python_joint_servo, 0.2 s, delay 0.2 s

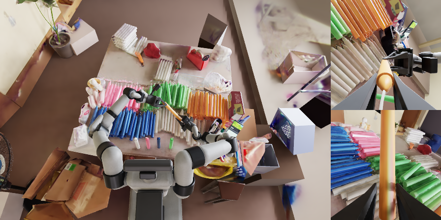R joints -58 55 -104 -82 45 -51 7, 430 -162 193, 69 71 -18, 73 -64 26, 29. L joints -46 25 -37 -88 79 63 -22, 480 -65 284, -2 -87 -49, -60 -39 70, 22. Camera -158 -49 1376, 48 -2 -88, 0 -100 2
right.servo_j([-1.020, 0.962, -1.824, -1.440, 0.791, -0.889, 0.120])
right.gripper.move(0.029)
left.servo_j([-0.796, 0.434, -0.653, -1.542, 1.378, 1.091, -0.382])
left.gripper.move(0.022)

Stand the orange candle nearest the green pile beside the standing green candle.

right.servo_j([-1.021, 1.023, -1.838, -1.460, 0.776, -0.926, 0.105])
right.gripper.move(0.047)
left.servo_j([-0.808, 0.431, -0.655, -1.518, 1.305, 1.094, -0.448])
left.gripper.move(0.012)
